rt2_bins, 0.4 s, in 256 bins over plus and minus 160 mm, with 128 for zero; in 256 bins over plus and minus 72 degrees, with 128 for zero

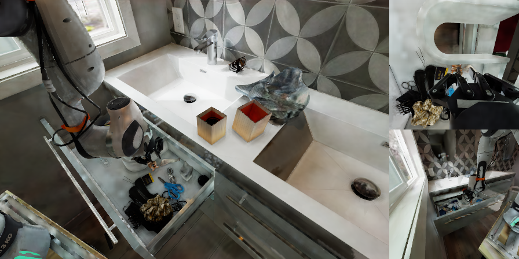R 455 -85 -213, 14 -2 -99, 95 -27 14, 34. Camera 118 -495 448, 61 36 -71, 46 -89 -6

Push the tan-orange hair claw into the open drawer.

0 128 128 128 128 128 128 156
